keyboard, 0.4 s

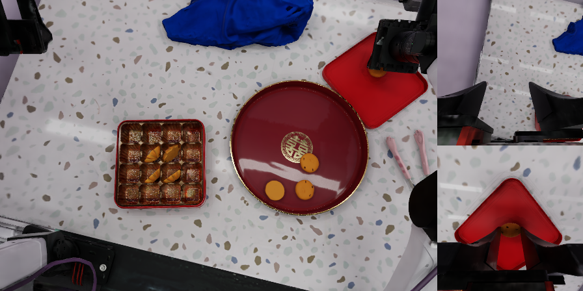R 377 701 347, 6 87 49, 99 -1 -11, 42. L -336 516 309, 1 71 70, 100 0 -1, 89. Camera 735, 1 98 21, 100 -1 0

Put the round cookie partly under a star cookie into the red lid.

R> x11
